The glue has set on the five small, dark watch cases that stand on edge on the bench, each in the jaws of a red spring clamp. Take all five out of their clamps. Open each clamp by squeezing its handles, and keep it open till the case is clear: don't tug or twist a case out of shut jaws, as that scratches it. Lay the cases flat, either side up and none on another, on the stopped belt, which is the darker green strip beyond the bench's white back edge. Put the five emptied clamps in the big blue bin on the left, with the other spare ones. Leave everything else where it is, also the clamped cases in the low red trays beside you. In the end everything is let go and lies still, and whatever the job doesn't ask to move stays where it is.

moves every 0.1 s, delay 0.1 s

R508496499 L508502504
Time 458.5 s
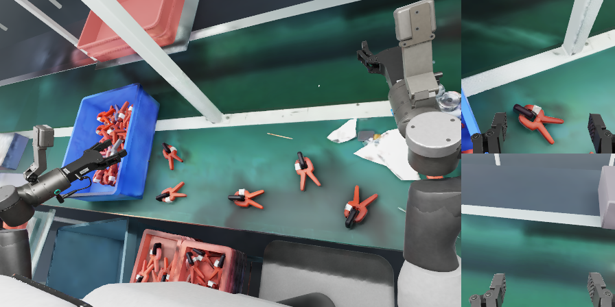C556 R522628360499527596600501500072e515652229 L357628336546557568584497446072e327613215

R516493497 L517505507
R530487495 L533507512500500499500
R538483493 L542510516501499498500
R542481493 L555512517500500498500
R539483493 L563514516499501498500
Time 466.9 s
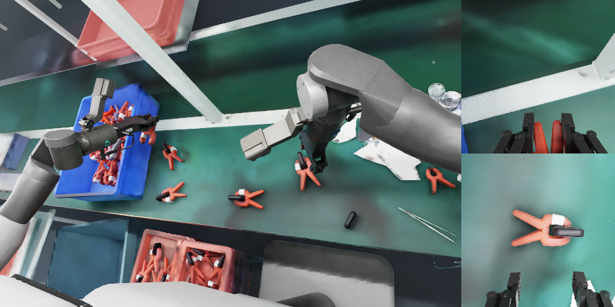C556 R477654311471596499468491594046e557594261 L364642366522574564591508460024e319583252

R522522476492476498500 L439493538500496503490
R526519476492476500500 L438494539500496504490
R532514477493477502500 L439497538500496504490
R536510477494477504500 L441500538500497504490e511515530
R534506481495481504500 L449503532500497504490e512518528
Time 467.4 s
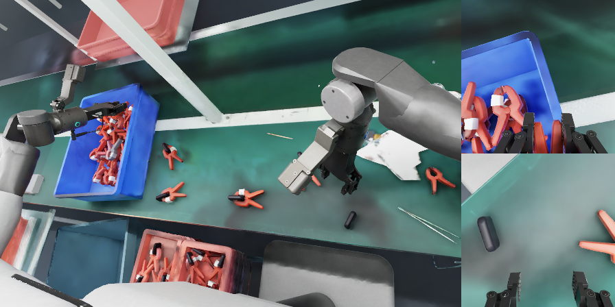C556 R490663298474593474429500570046e559586260 L334638385513575565592516464024e322584261

R530505484496485503500e503478496 L455510527499497502490e514516529
R521503490497489501500 L468511517
R515502494498493500500 L481505512
R506500497499497501500 L492501507
R502499500e499493501 L498501502
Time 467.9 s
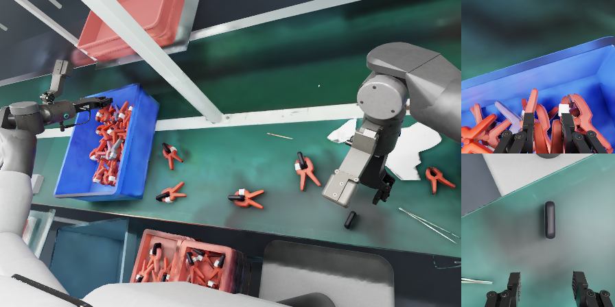C556 R499665293476590465417500556046e561580258 L319641393509576565593517467024e326588271

R501499501e498493502
hold
hold
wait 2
R495503497 L501508500
R490506493 L501514501
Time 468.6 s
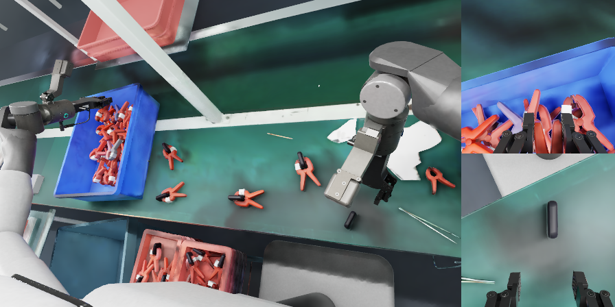C556 R499665293476591465418500557046e560578258 L319642393510575565593517466024e327589271

R484512485500499500490 L500524499
R482517481500499499490e494490508 L499529499
R485519480499499500489e492488509 L499530498
R491518483499499499493 L499527499
R495515487499500499494 L499520499500500501517
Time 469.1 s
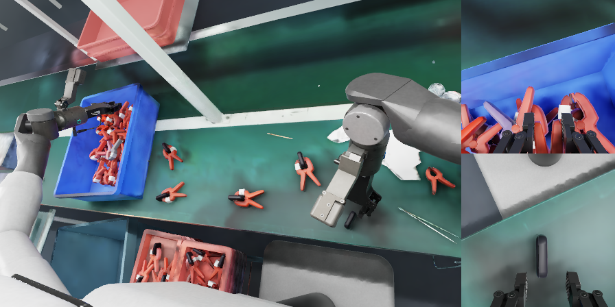C556 R491673286476591465417500556032e558576261 L320654394510575565593517466024e327591272

R495510490 L499515498500500501517
R498506495500500500470e496492504 L500509499500500500540
R499503497500500500471e495489505 L500504499499500500534
R502501498500500499485 L499501500499499500521
R501501498500500500490 L499500500500499500506
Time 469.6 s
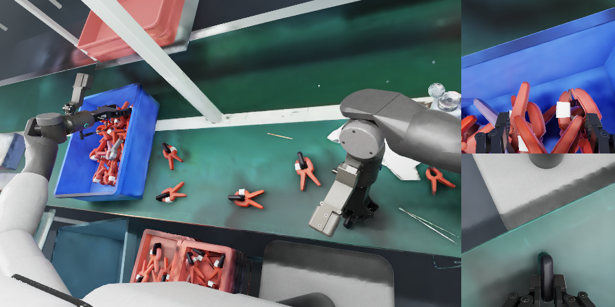C556 R490675284477591465417500556011e557574262 L319658393509576565593517466071e328593272

R500492502499500500490 L500491500
R501483505499500500490e497486500 L500483500
R502473511e497480499 L498471501
R504468512 L499465501
R503474510 L499470501
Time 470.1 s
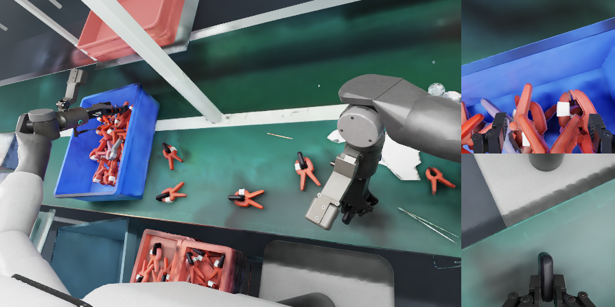C556 R491666286477590464417501556011e556569262 L320649393509576564593517466072e327591272

R501481508 L499479501
R501491504e497488500 L499490500
R500497502e497491501 L499495500
L498498500
L498498500
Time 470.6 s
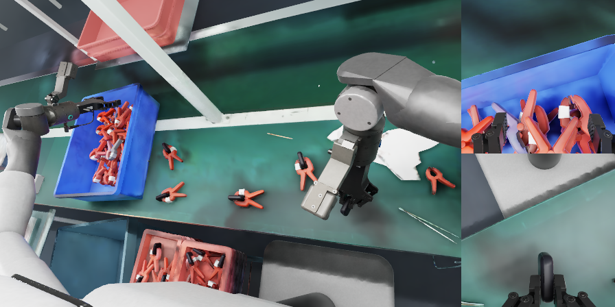C556 R491661288476591465417500556011e556565261 L320644393510575565593517466072e326589271

L498499500
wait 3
R502500506503503500490 L506498496499504502500
R505500513505506500490 L513496493497507503500
R510499524508511500490 L527494487495513504500
R512500533510515500490 L535493483495518505500
R516499542513518501490 L543495477494522506500
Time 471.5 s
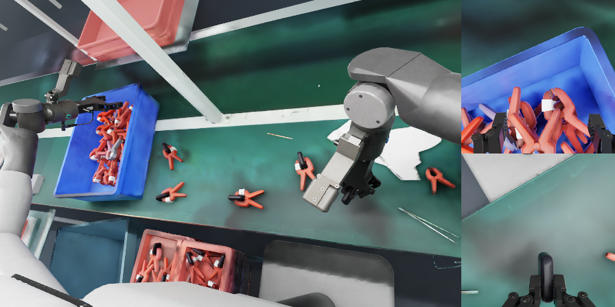C556 R494661298472594479427493567011e558565257 L329642388515580558584520450072e326587270

R518499547515520501490 L547497471493524506500
R520500549515521501490 L551501468494525506500
R519500549515521501490 L551505466495526506500
R520501549515521501490e509514490 L553511463495527505500
R519501548515521501490e508517493 L553513462495527505500
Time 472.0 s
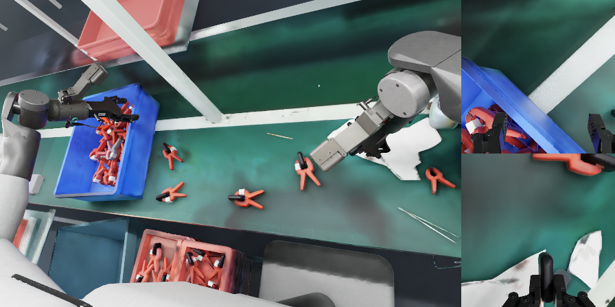C556 R503661324469594517456470585011e562567252 L354643371529588539550521416072e324586267

R517501547515521501490 L553516461495527504500e500507500
R517501547515521500490 L555517461496527504500e501508502
R517503545515521500490 L558521460497527503500
R515503543515521500490 L560521460497528503500
R513504540514521500490 L559522461497528503500
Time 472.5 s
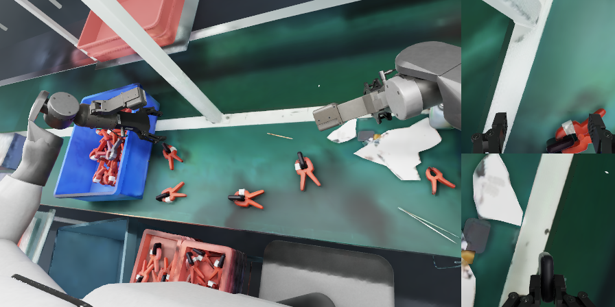C556 R512661349484583554492445583011e563575253 L382651352535592518504518402072e326588269

R512504539514521500490 L561522462498528503500
R512506536513521500490e492530516 L561522463498528503500
R511506534512520500490e489534516 L562521463499528503500
R507506527511517501490 L563519466499528503500
R505505522509515501490 L564518467499528503500
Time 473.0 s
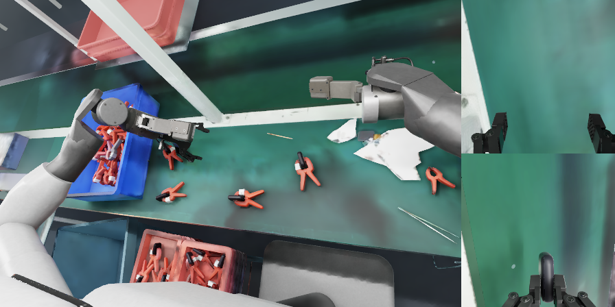C556 R518663368508567574519426564011e558586260 L412661335534594499455515412072e335592281

R504505514505511501490 L565515471500528503500
R503503510504507501490 L565513473500529503500
R503501505502503500490 L564509478500528504500
L563507480500527505500
L561503483500527505500e569486533
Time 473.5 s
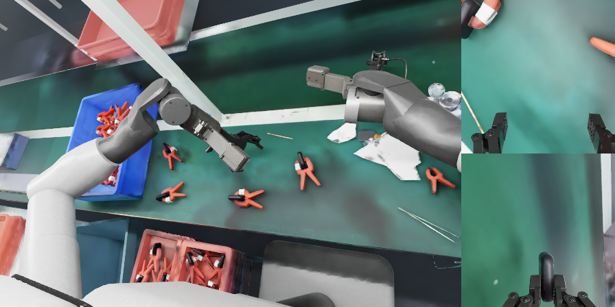C556 R519664372516562577526422557011e555593264 L445667323523596485417511445072e358594299

L559500485499526506500e575471528
L547497492499522506500
L538497495499519506500
L525499497499512505500e548475503
L516498499500508504500
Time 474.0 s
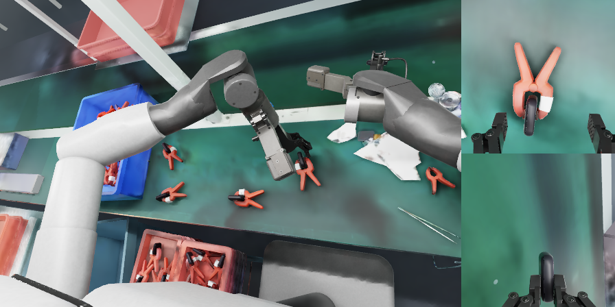C556 R520664372516562577526422557011e555593264 L468666317507596474402502478072e388585308

L505500502501504502500
hold
hold
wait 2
R500508500 L501506494
R500515500 L502511489500501500500
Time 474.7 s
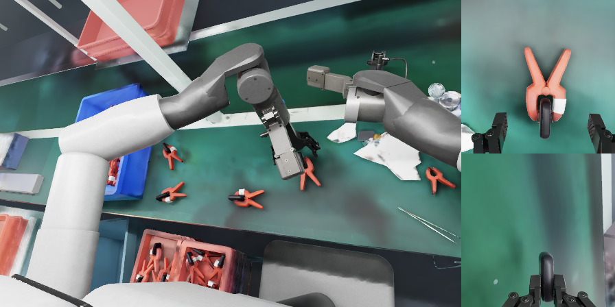C556 R520665373516562577526422557011e555594264 L470666318505597476402501481072e394582308

R500523499 L502519481499502501493
R500526499 L503524476499502501493e509495499
R500522498 L503525475499502500491e510493499
R500516498 L499522481501502501494
R500508500500500500514 L500516486500500501494
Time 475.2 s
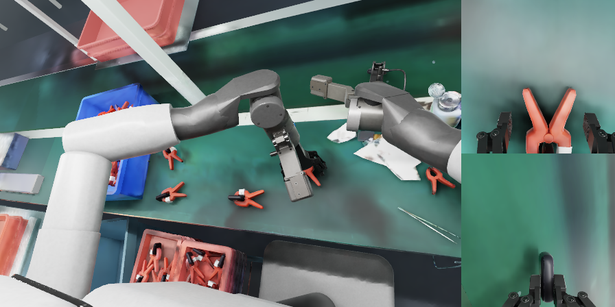C556 R520674373516562577526422557011e553598265 L471677308505597475401501484062e397581308

R500505499500500500513 L501512487
R500502499500500500510 L501507493500500500480e506495499
L500504496500501500482e507491499
L499500501500501501460
L500500500500500501460
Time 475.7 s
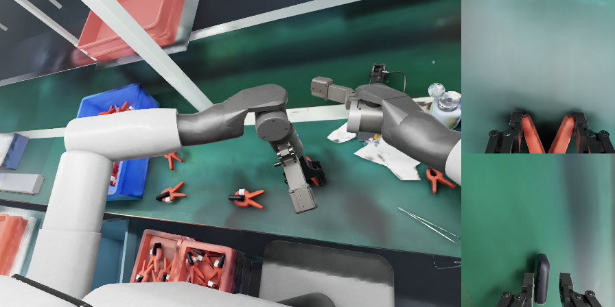C556 R520675373516562577526422557023e553598265 L472680305504597475401500484034e398581308

L501500500500500500467
L500500499500500500477
L501492497500500500477
L501485496500500500477e501484499
L501474494e497477498
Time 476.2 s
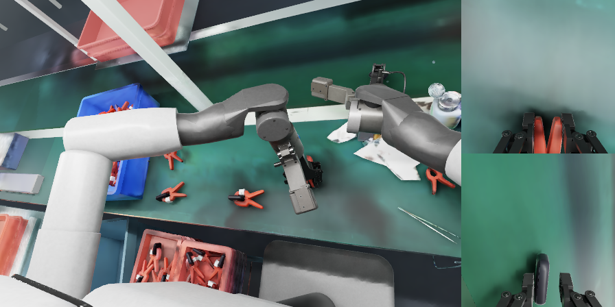C556 R520675373516562577526422557023e553599265 L472677304504596474401500483024e398578308

L499468493
L494466492
L490467494
L491476496
L495483498e495480496
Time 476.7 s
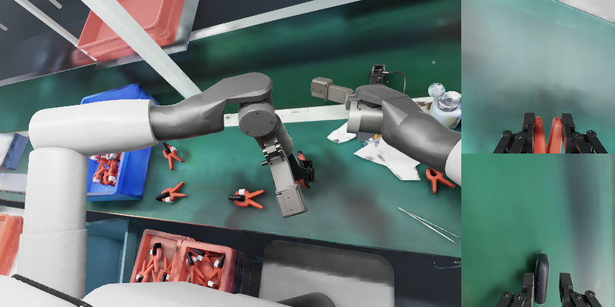C556 R520675372516562577526422557023e553599265 L469662300504597475401500484024e394568307

L497492499e500485496
L498498502
hold
hold
hold
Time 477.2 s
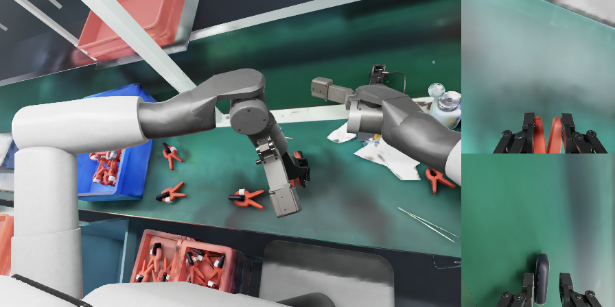C556 R520675372516562577526422557023e553599264 L468660300504597475401500484024e391564306

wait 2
R498500493 L491498505500496500490
R496500485 L482497510500492500490
R495496480 L467495520501486499490
R494490480 L457494525501482499490
R494472481 L446492532501477499490e443489487
R493455481 L441491535501474499490e439492481
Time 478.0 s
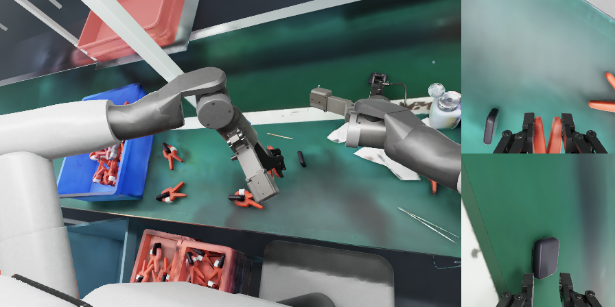C556 R518672362517563576526423558023e557597259 L451658310512597478409502458024e374561302

R488457477498502507523 L438491538502473499490
R483470470494504513523 L439491537502473498490
R483482468492505516514 L439490537502473498490
R483487468492507518500 L439489538502473498490
R482494467492509518500 L438489537502473497490e454516468
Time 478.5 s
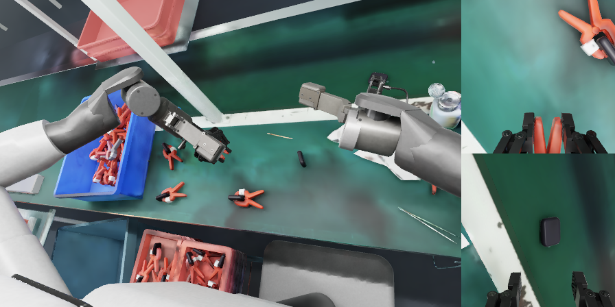C556 R511659346508574566548439563045e564594251 L420653328523597489439505421024e346562289

R481496469493509518500 L437488537503472497490e459520467
R478499471494510517500e503511488 L438488535503472497490
R478501473494512516500e501511491 L438487535503473497490
R473503474494512516500 L436486534503472497490
R472503475495513516500 L435487532503472498490
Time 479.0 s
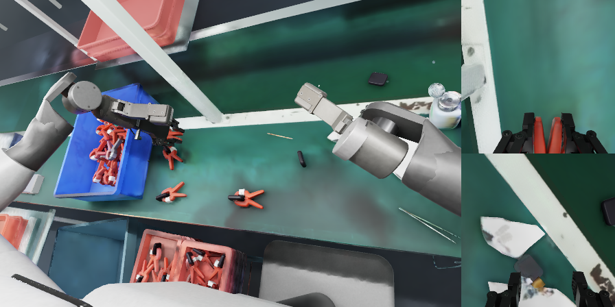C556 R500659331496583556576466556045e565600246 L388647346528596507484512402024e330569274

R467505476496514515500 L434488530503473497490
R464506476496515514500e494508508 L433489528504474497490e486518480
R460507476495515513500e490507515 L431491526504474496490e488518482
R461508478496516511500 L433494524503474495490
R461508480497515509500 L431497522503474495490
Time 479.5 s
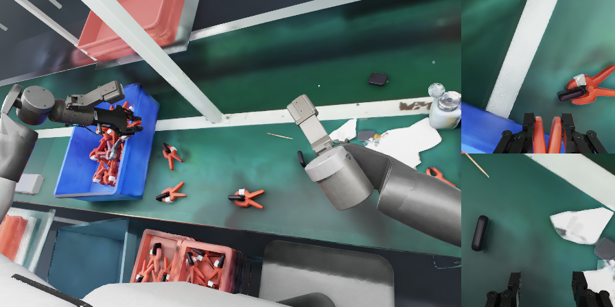C556 R483662319491585552595492531045e561606249 L354641361526593526531518407024e324575265

R463508481496513507500 L431499520503476495490
R472505487498509505500e488487527 L438503516502480495490
R484502493500505502500 L448505513502483496490
R493500497 L464504508501488498490
R497499500e500482510 L476503504500493498490
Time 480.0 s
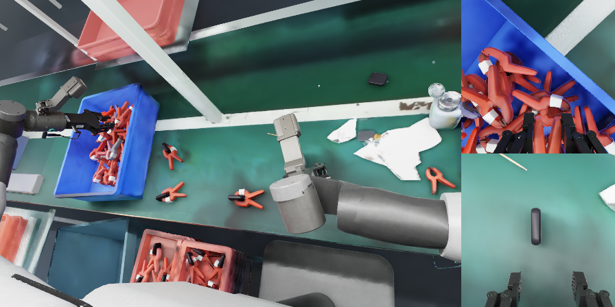C556 R471665312492587549599500516045e555606259 L326642368522590538561518423024e323577264

Re501485506 L489502502500497499490
R500498502 L495502500e499505500
hold
L500502499
L498502498
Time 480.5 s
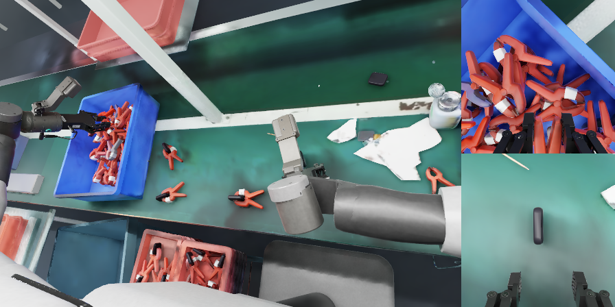C556 R471665312492586550599500516045e555603261 L324642369522589539563518424024e323577265

L498501498
hold
hold
hold
hold
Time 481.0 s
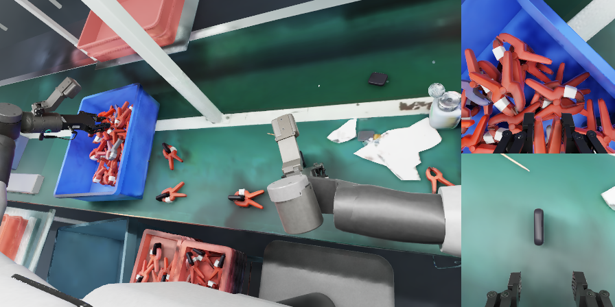C556 R471665313492586550599500516045e554603261 L324642369522589539563518424024e323578264

hold
R498504505 L500508500
R496508510 L500514500
R495514516499501500491e491493513 L500523499
R494519520499501500491e488492516 L499528499
R497518521500501499488 L499529498
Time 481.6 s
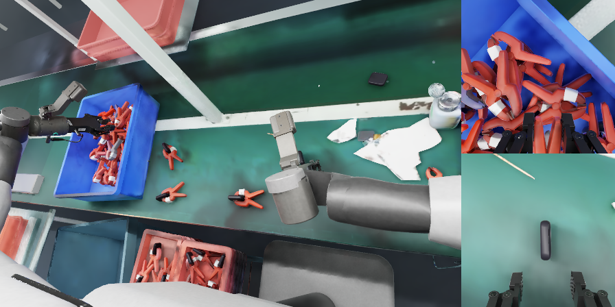C556 R468670319491587549599501515038e552602264 L323650369522589540563518425024e323579265

R499519517500500499493 L500526499
R499515512500500500494 L501519500500500500517
R500511507e495493507 L501514499500500500517
R500506503500500500470e497489507 L501507500500500500540
R502501502500500499471 L501503500499500500534
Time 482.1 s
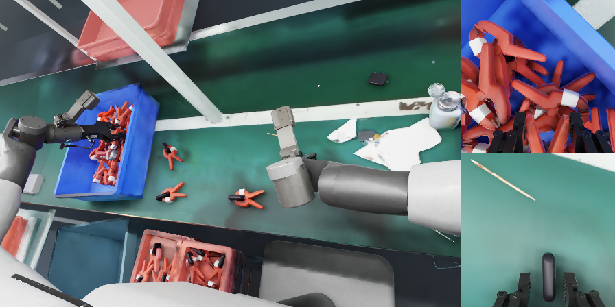C556 R467676324492586550599501515016e548601268 L323658369522589540564518425051e324580266

R501501500500500499484 L501501501500501500521
R500501500500500499491 L501500501500501500506
R501491503500500500491e500487504 L501492500
R502482506500500500491e501481504 L501483500
R503469511 L502471502
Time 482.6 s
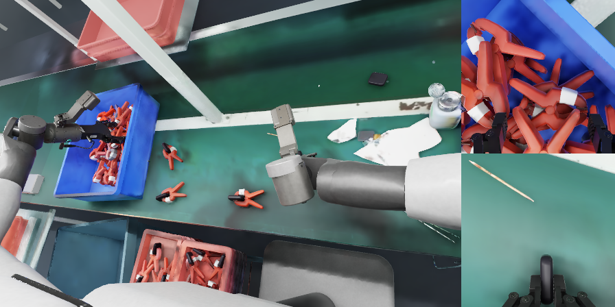C556 R467673325492587549599501515011e548596270 L323656368522590538563517424072e324580266

R503464512 L501465503
R501468512 L501470503
R501478509 L501478503
R501490504 L500489501
R501495502 L501495501
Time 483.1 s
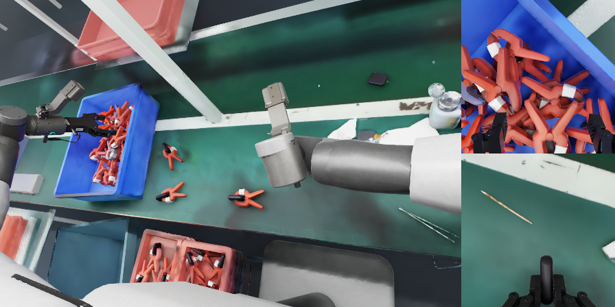C556 R468661329492587549599501515011e549590271 L323644369522589539563517425072e323578264

R501499501
hold
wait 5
R504500504501498497491 L506497494
R508501509503495494491 L512495488500502499500
R514502517505491489491 L523492478501505498500
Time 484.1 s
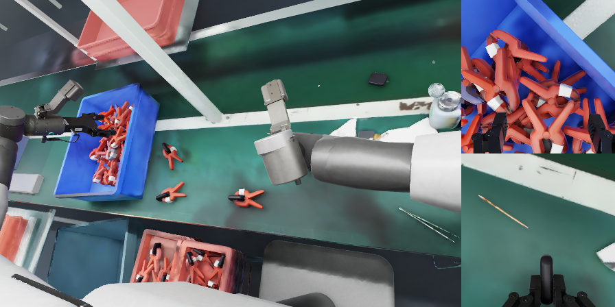C556 R470660332494586551598496518011e548588271 L326643366523589539563517424072e322580260

R518503521505488486491 L530491471501505498500
R524501529506486483491 L541494463500507498500
R529501534507485480491e494482506 L547498457500509499500
R531501537506485479491e492483507 L548507454500510499500
R531501538505485478491 L546514453499510499500
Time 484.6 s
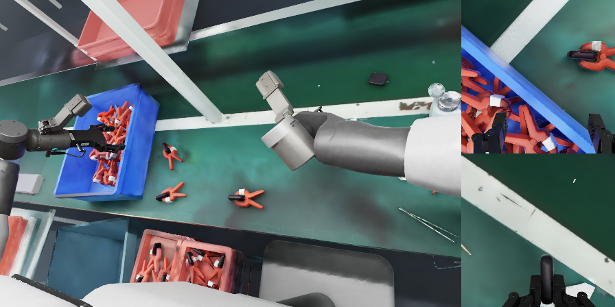C556 R482661347506579561583462541011e546583273 L346642347529589535552516416072e318585245

R531502539505485478491 L541522452497511500500
R530504538505485479491 L537528451495511500500e499497475
R531506536505485479491 L531535450493511498500e499491479
R531506534504485479491 L524539450492511498500
R527507527503487482491e492495505 L518534457492508498500
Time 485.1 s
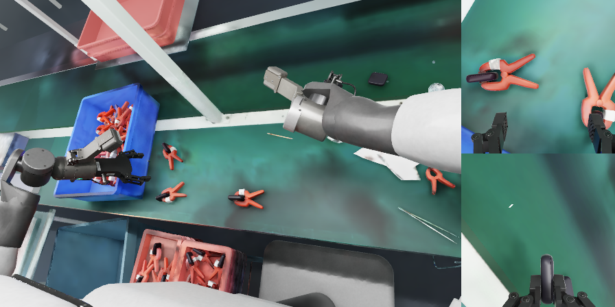C556 R496662367514568572547431555011e542577276 L364656323537590522535508407072e317588233

R523505523503489484491e494499504 L515529464493506498500
R515506514502493489491 L509520476495504499500
R509505508501495494491 L506514483497503499500
R504503504500497497491 L503507491e500493500
R502501501 L500504495e500493501
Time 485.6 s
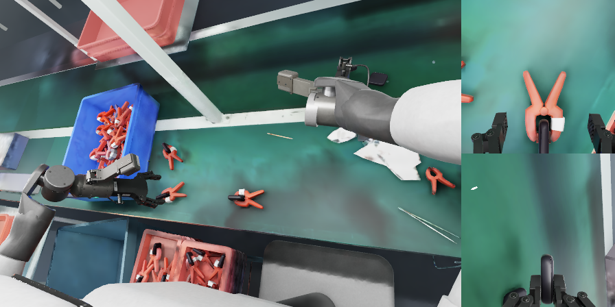C556 R504664375516562577527422557011e539576278 L368665312541590513528501404072e318587229

L500502498
hold
hold
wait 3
R500509500 L503506503
R500516500 L506511505
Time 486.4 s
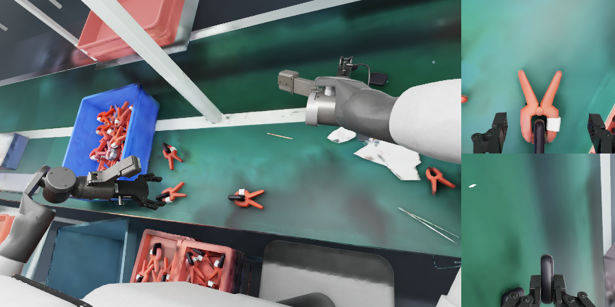C556 R503664375516562577527422557011e539577278 L369666312541590513528501404072e317585231

R501523499 L510519505499500501493
R501525499 L513524507499500501493
R501521499e500520500 L514524504499501500490
R500515499e501517499 L512523502499500500494
R500508500500501501514 L509517501499500500495
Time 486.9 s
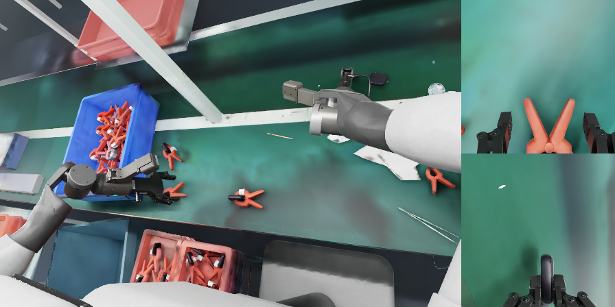C556 R503675375516562577526422557011e538583279 L375676316540591513529501404061e317585239

R501503501500501501514 L506512500
R498500494500500500510 L502507500499500500480
R496500486 L500503499499500500481
R495496480 L500502499500500500460
R495490479 L500502499500500500460
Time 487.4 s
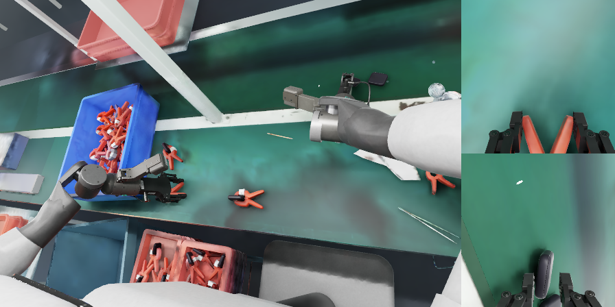C556 R503675370517562576526422558023e540583277 L377679316540591512528500404034e318584243

R495472480 L500501499500500500467
R496457481e521482484 L500500500500500500478
R510443486501500501508e527472476 L502492500500500500478
R522441487501500502508 L504485501500500500478
R534440491502500501513 L507474504
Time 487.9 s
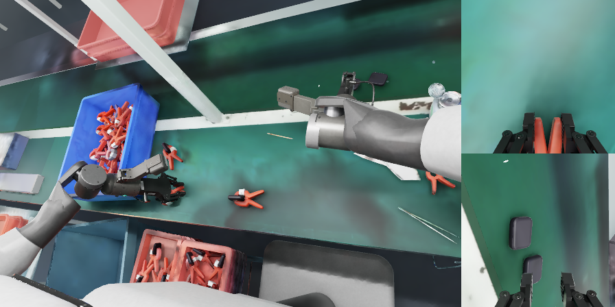C556 R507654360516563576527423558029e550573268 L378677315540591511528499404024e317585242

R537445491501500500509 L509467505
R534454493501501500510 L510465506
R528461495501500500506 L509466506
R519474496500500500506 L506475505
R514482498 L504482504e500495501
